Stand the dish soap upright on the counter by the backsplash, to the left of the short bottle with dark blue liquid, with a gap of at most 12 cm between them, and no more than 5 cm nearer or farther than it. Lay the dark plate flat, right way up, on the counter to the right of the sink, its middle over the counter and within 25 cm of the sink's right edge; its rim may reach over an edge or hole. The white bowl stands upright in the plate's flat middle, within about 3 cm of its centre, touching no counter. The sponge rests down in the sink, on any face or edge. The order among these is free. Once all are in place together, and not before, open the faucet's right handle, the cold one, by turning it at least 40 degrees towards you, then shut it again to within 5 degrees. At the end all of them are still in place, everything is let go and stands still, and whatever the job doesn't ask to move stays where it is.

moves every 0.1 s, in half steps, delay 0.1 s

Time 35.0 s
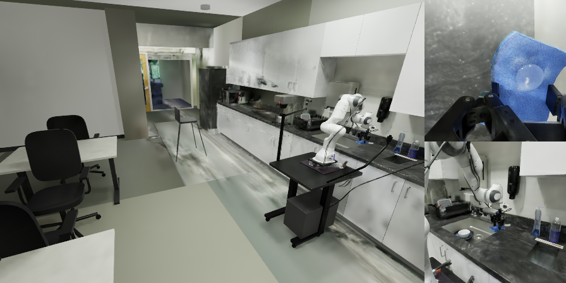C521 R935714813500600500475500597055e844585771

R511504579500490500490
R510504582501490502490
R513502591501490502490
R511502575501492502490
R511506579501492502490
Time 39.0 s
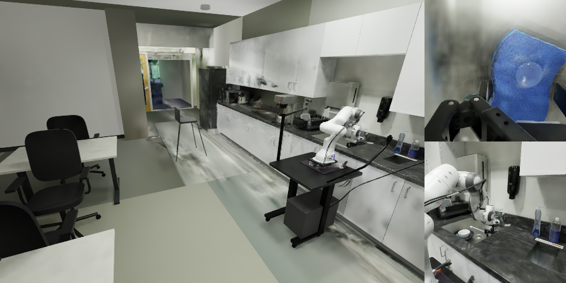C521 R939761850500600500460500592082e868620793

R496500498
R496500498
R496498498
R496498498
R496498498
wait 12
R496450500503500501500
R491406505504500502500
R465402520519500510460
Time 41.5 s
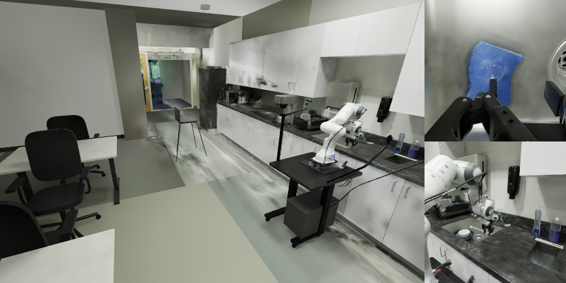C521 R930746855493599515462484591055e866609784

R445500536538496515471
R441496546544496516480
R457494541537498511490
R456498544542498513500
R451500551546498515500
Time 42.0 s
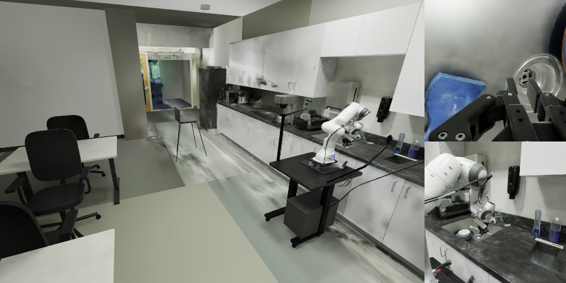C521 R917745861482592534464462585021e870609774

R464502546539500512500
R466502545539500512500
R470502545539502512500
R470498547539502512500
R485500538532504507500
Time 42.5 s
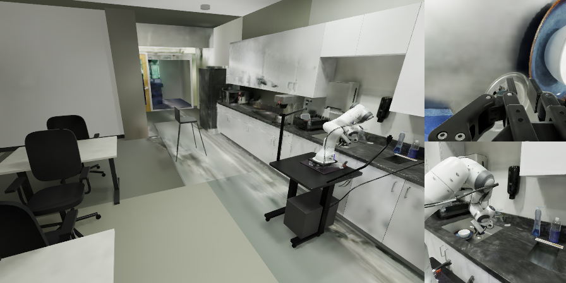C521 R906745867473582550466443575022e875613764

R493500536529504506500
R497498534528504505500
R498496533526504506500
R501496530525506504500
R503496526524506505500
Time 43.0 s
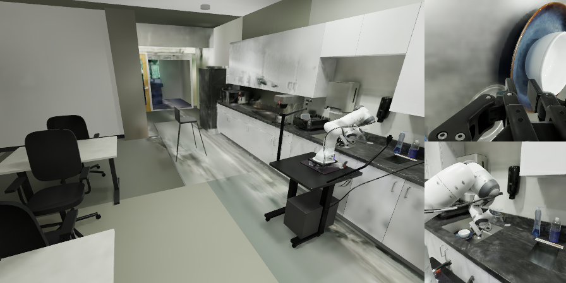C521 R900745871468574560469433567022e879620758

R505496525521506504500
R507496524521506504500
R509496523520506502500
R512496521517506502500
R519498517514506501500
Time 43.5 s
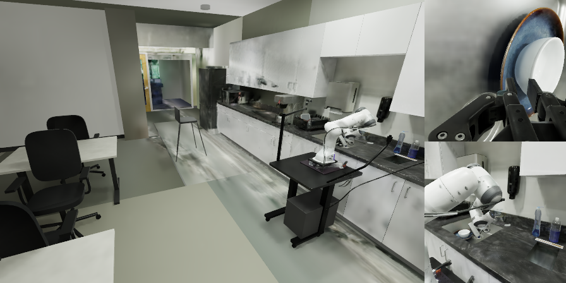C521 R896745874466569564471428563022e881624754

R522498515513506499500
R526496513511506498500
R526496513511506498500
R527496510511506498500
R524498509509506499500
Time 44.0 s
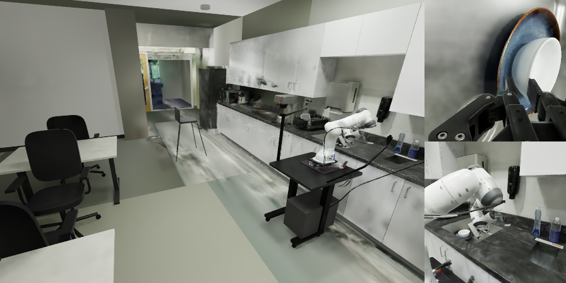C521 R896745875466567566472425560022e882626753

R518500508507504500500
R510502506
R503502505
R500500504
hold
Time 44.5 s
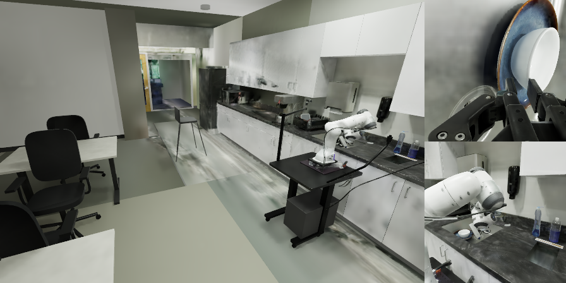C521 R899745876468564570473423558022e883629751

hold
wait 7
R497530502
R495556507
R493576511
R496568514
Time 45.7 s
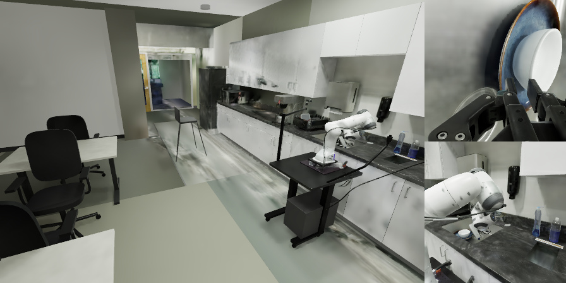C521 R898747876467564569473424559022e883630752

R494558522
R495548528
R495540531
R495538531
R494534526
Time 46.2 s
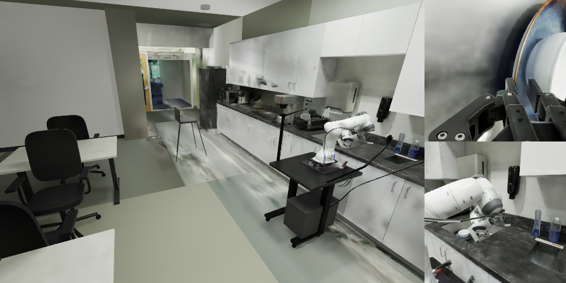C521 R896755879467564569474423559022e885636756

R498528517
R499526514
R500526512
R498528513
R496528516
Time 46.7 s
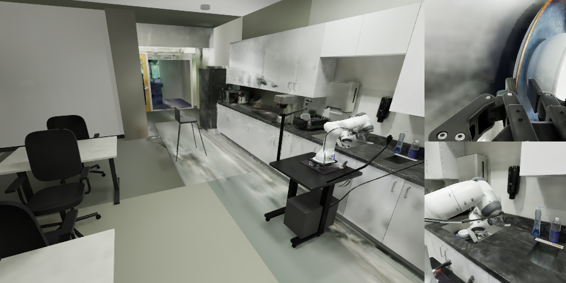C521 R895757883467564569474423559022e885639759

R495528515
R497524511
R501520506
R502518503
R503516501
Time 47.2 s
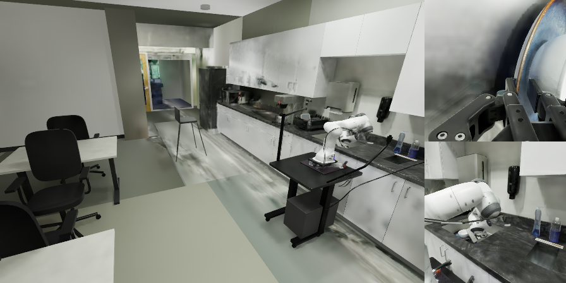C521 R894759885467564569473423558022e885641760

R501514502
R501510502
R498510501
R498510501
R497510499
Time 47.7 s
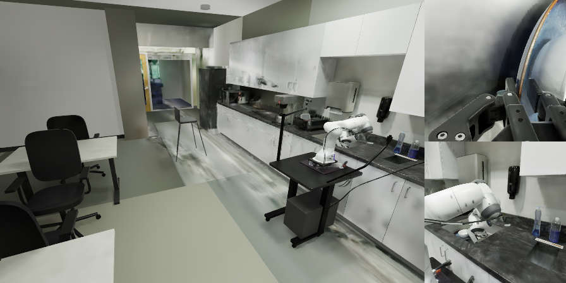C521 R895760885467564569472423558022e886642760

R497510499
R497510499
R497510499
R497510499
R497510499
R497510499
R497510499498502501479
R497510499498502501479
R497508499498502501480
R498502501498502501490
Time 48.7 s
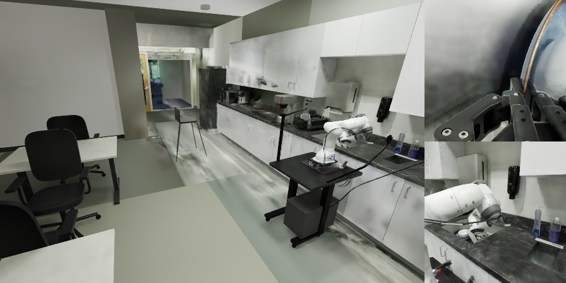C521 R895761885468564569472423558010e886643760

R499500498498500501491
R499500498500500500491
R499500498500500500492
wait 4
R499490498503500501492
R501478497506500503492
R500468496509500504492
R501456495510500506492
R504440491513500506492
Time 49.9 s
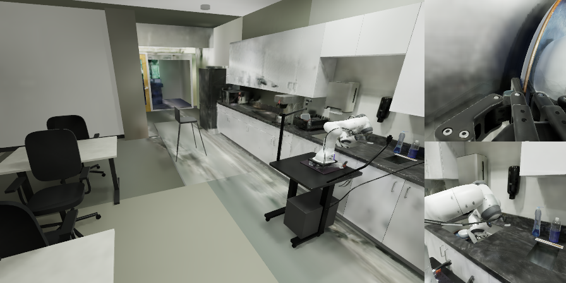C521 R895761885468564570473423558008e886643759

R505422488513500506492
R506406483513498506492
R506396478512496505493
R502406483509496504493
R492412491507494505493
